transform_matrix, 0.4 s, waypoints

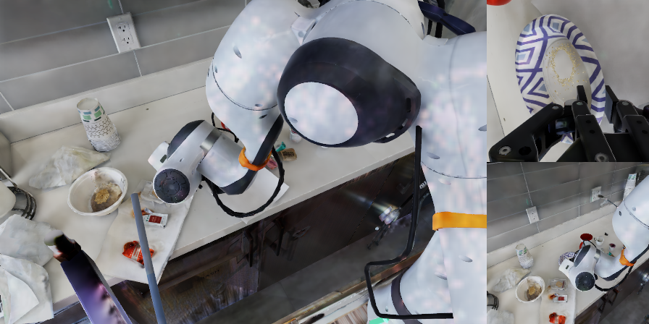R 568 285 29, 68 -24 -69, -66 22 -72, 23. Camera -22 374 747, 58 -25 -78, -39 -92 0
matrix: -0.326 -0.658 0.679 0.568 -0.945 0.218 -0.242 0.285 0.011 -0.721 -0.693 0.029; gripper: 0.023

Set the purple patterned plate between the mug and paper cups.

matrix: -0.333 -0.659 0.675 0.571 -0.943 0.232 -0.239 0.285 0.001 -0.716 -0.698 0.027; gripper: 0.015
